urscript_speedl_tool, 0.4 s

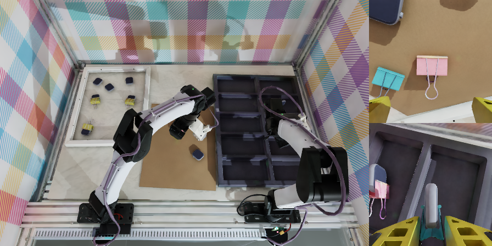R 405 866 446, 58 79 22, 27 7 -96, 21. L -17 879 499, -23 96 15, -54 0 -84, 76. Camera 960, -1 86 51, 100 1 0

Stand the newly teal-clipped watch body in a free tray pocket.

speedl(in_tool([0.001, 0.001, 0.000, -0.01, 0.00, 0.00]), a=5) # right
rq_move(232) # right
speedl(in_tool([0.000, 0.000, 0.000, 0.00, 0.00, 0.00]), a=5) # left
rq_move(48) # left
